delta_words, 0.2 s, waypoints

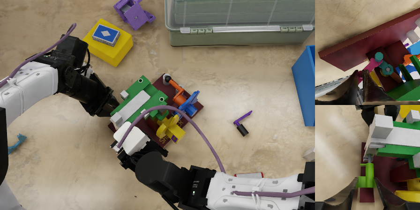R -66 765 207, -60 44 67, 68 -16 71, 26. L -105 789 302, 55 83 1, 63 -42 65, 11. Camera 849, -1 93 38, 100 1 0

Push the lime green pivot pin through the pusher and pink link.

R left 4 away 3 tipleft 1 close 26 L right 1 down 1 tipaway 0 close 2
